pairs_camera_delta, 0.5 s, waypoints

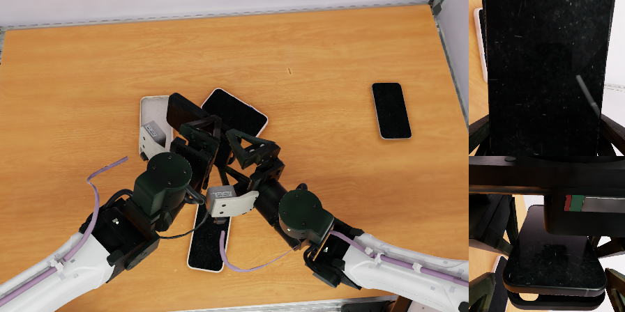R -7 -2 662, -63 -67 39, 19 -62 -76, 91. L -43 -31 670, 40 -63 66, 23 -63 -74, 75. Camera 816, -1 -35 -94

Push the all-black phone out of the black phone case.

R: position x=-7 y=-4 z=-6 rotation rx=+0.4 ry=-1.1 rz=+0.1 grip=+1 | L: position x=+0 y=-1 z=-2 rotation rx=-0.1 ry=+0.5 rz=-0.3 grip=-15
